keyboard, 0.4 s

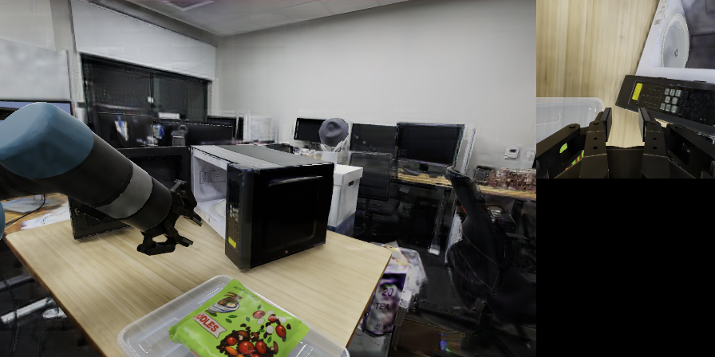R -139 220 458, 33 65 68, 29 -76 59, 31. Camera 371, 1 23 97, 100 -6 0

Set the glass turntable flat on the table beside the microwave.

> a4 f14 w101 k3 e2 j2 x14
